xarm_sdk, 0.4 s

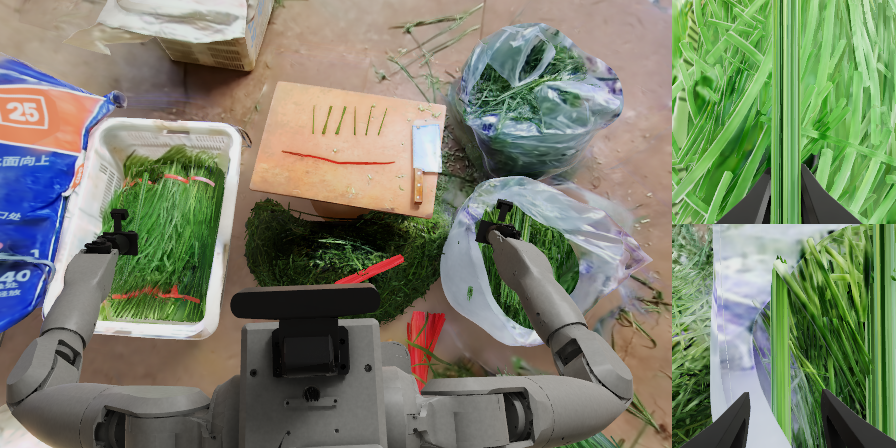R 490 -524 -72, 39 -12 -91, -33 -94 -1, 44. L 538 582 -96, 50 -6 -86, -11 -99 1, 17. Camera 40 -33 1367, 33 -1 -94, -5 -100 0
right.set_servo_cartesian([490.2, -524.0, -72.1, -179.1, -24.0, -19.6])
right.set_gripper_position(412)
left.set_servo_cartesian([538.1, 582.2, -96.2, 179.6, -30.2, -6.4])
left.set_gripper_position(156)

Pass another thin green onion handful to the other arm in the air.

right.set_servo_cartesian([494.5, -524.8, -80.4, -179.1, -24.0, -19.5])
right.set_gripper_position(420)
left.set_servo_cartesian([538.1, 581.9, -99.4, 179.7, -30.1, -6.6])
left.set_gripper_position(109)
